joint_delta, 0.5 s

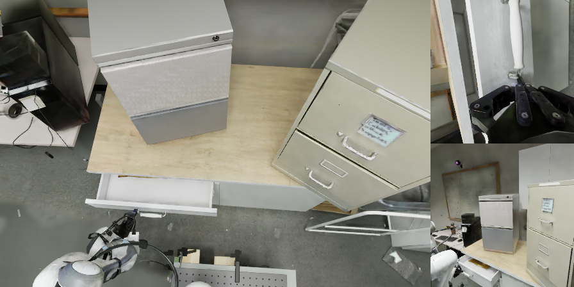R joints 84 56 -20 -121 -88 140 82, 374 346 -95, 81 -20 -55, -54 13 -83, 0. Camera 196 -58 1299, 36 3 -93, 6 -100 -1

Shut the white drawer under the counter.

R421569468610441545481500
